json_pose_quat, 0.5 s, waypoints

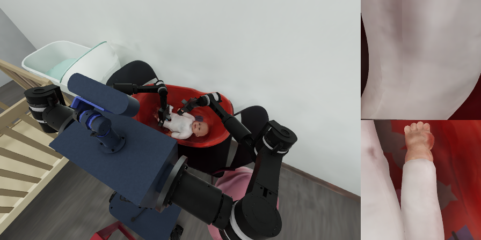R 545 61 164, 31 50 -81, 95 -26 20, 84. L 425 166 14, -9 2 -100, -100 -1 9, 76. Camera -56 -238 1024, 48 26 -84, 47 -88 0
{"right": {"position": [0.545, 0.061, 0.164], "rotation": [0.102, -0.737, -0.601, -0.291], "gripper": 0.084}, "left": {"position": [0.425, 0.166, 0.014], "rotation": [0.024, 0.711, -0.702, -0.041], "gripper": 0.076}}

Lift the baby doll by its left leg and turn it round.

{"right": {"rotation": [0.102, -0.736, -0.602, -0.291]}, "left": {"position": [0.423, 0.167, 0.018], "rotation": [0.022, 0.710, -0.703, -0.044], "gripper": 0.044}}
